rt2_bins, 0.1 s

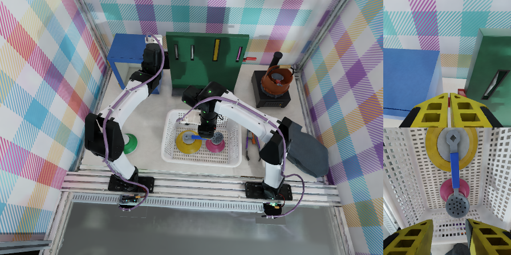R 200 -18 188, 1 -3 -100, 99 -11 2, 36. L 500 204 313, 95 7 -30, 7 -100 0, 2. Camera -182 30 944, 46 2 -89, 5 -100 0

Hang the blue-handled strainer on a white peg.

0 131 135 117 127 129 129 157 128 128 128 128 128 128 249
